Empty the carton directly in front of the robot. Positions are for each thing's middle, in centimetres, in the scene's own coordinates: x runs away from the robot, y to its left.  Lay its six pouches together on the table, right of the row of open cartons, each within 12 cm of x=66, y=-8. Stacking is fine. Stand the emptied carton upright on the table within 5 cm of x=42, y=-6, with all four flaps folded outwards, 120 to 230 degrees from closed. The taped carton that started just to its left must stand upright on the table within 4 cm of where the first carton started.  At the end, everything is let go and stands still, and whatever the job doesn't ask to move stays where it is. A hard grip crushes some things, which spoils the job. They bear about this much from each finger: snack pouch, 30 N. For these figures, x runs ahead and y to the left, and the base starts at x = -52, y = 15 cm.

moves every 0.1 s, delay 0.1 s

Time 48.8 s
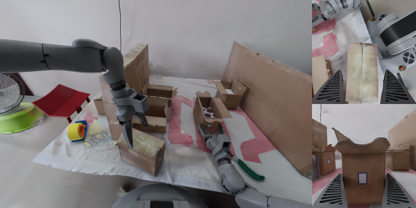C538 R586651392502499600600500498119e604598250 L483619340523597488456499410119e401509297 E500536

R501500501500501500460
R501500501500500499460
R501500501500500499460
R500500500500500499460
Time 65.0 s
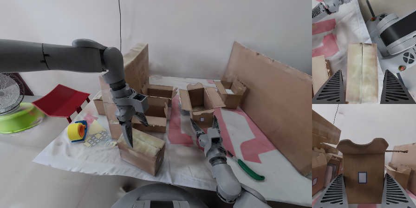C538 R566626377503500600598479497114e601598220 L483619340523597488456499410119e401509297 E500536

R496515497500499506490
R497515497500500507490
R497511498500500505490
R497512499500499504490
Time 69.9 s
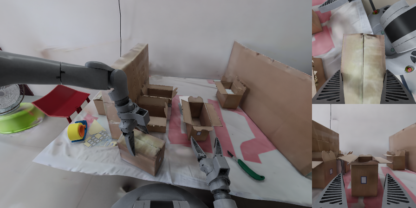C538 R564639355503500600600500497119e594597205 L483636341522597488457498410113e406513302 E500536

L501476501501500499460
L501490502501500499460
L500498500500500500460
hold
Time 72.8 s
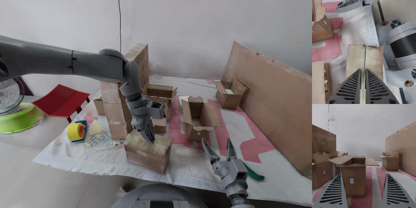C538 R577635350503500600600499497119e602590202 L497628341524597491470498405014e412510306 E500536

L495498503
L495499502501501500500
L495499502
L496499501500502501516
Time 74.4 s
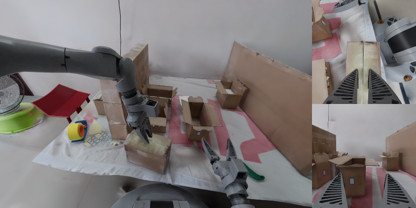C538 R577635350503500600600499497119e602590202 L493626341524597490465499406029e410508304 E500536

L498500501501501501540
L499501500500500500540
L498501500500500500540
L498501500500500500540
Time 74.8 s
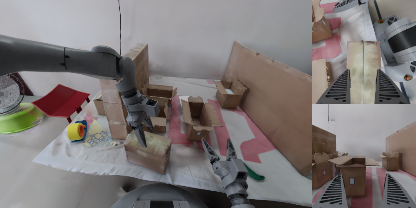C538 R577635350503500600600499497119e602590202 L493626342524597490465499406093e410508304 E500536

L499501500500500500527
L500501500500500500513
hold
hold
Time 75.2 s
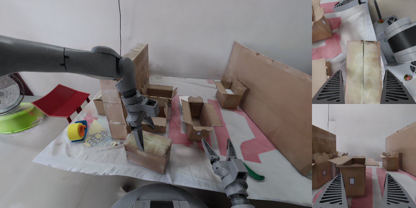C538 R577635350503500600600499497119e602590202 L493626342524597490465499406119e409508304 E500536

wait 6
L500506500
L500512500
L500514499
L500514499
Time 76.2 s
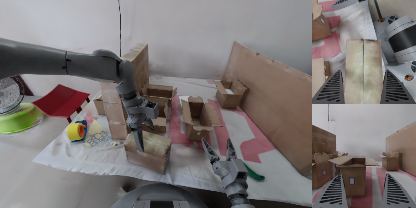C538 R577635350503500600600499497119e602590202 L492630342524597490465499406119e410510305 E500536

L500511499
L500510499
L500511500
L500511500
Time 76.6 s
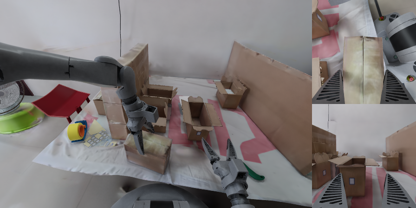C538 R577635350503500600600499497119e602590202 L492635342524597490465499406119e410512306 E500536

L500510500
L501509500
L501506499
L501487500500501500460
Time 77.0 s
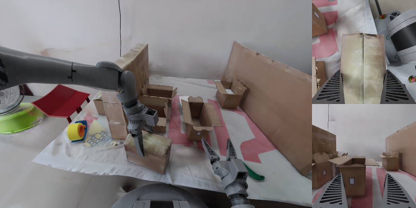C538 R577635350503500600600499497119e602590202 L492638342524597490465499406119e410513306 E500536

L500470500500501500460
L501475501501500500460
L501489502501500500460
L501496500500500500460
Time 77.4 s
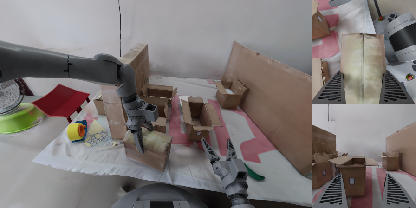C538 R577635350503500600600499497119e602590202 L492632342523597490464499407111e410511305 E500536

L501497499
L501497500
L501497500
L501498499
L501498499
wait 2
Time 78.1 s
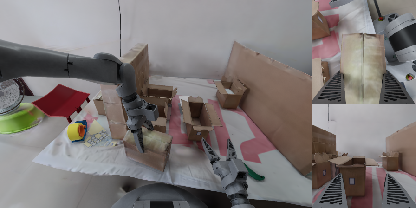C538 R577635350503500600600499497119e603590202 L492631342523597490464499407111e410510305 E500536

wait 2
R504498500 L506500500500498500490
R507497499 L512500500500496500490
R508498498 L515501499500496500490
R508499498 L515502497500496500490
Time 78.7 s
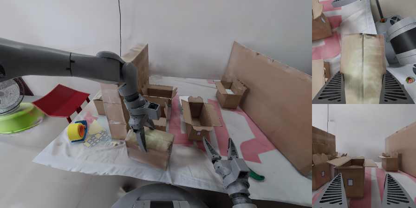C538 R579634350503500600600500497119e604589202 L496630342524597491469499405111e412510306 E500536

R509499498 L515502498500496500490
R508499498 L515503498500497500490
R508499498 L515503498500497500490
R506499498 L510502499
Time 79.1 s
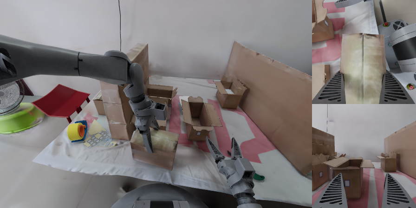C538 R583633350503500600600500497119e606587202 L502630341525597493473499404111e415511309 E500536

R506499498 L510502500500497500490
R507499498 L513502501500495500490
R508499498 L514503500500495500490
R508499498 L514503499500496501490
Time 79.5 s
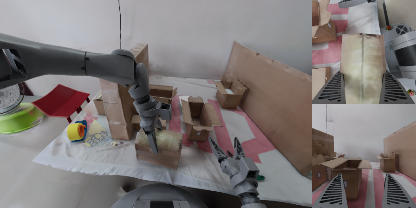C538 R586632350503500600600500497119e608586202 L507630341525597494479499402111e418512311 E500536

R508499498 L514502499500496501490
R508499498 L515502499500496500490e510510506
R509499498 L515503499500496500490
R506499498 L510505498
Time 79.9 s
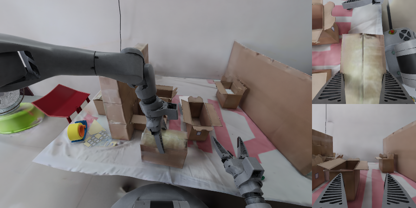C538 R589631350503500600600500497119e610584202 L513630341525597496485500401111e422515313 E500536

R506500498 L510504498499497500490
R507499498 L513502500500496500490
R509499498 L514502500500496500490
R509499498 L514503498500496500490e514499505
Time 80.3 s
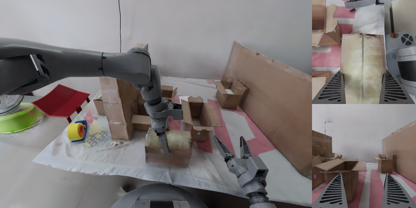C538 R592630350503500600600500497119e611582202 L518630341525597496489499401111e426517315 E500536

R509499498 L515503499500496500490e516497505
R508500498 L515500502501496501490
R508500498 L515499503501496500490
R507500498 L510502499
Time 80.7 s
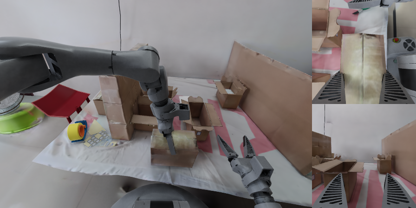C538 R595629350503500600600500497119e613581202 L524630341526597498495499400111e431516316 E500536

R507500497 L510503499e513492502
R508500498 L513502500e518488502
R509500498 L517498505501499500490
R509500498e501496496 L517498504
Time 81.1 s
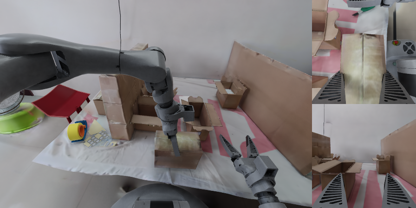C538 R598628350503500600600500497119e614579202 L527631339525597497496498400111e436515317 E500536

R509500498e501496496 L516500500
R509501497 L516502499e518491501
R509500497 L516502499e519488500
R506500498 L513497504
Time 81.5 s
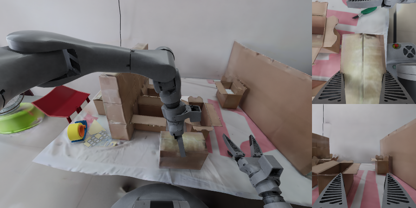C538 R602626350503500600600500497119e615578202 L534631339525597497497497400111e443514318 E500536

R503502498 L513498504
R501502498 L514501502
R501502498 L516501501e518492499
R501502499 L516501499e519490498
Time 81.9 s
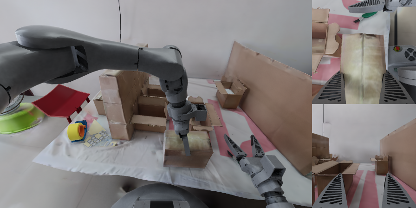C538 R602627349503500600600500497119e616577202 L539631339525597497497497400111e448512318 E500536

L517498503
L517498503
L516500501
L512500501
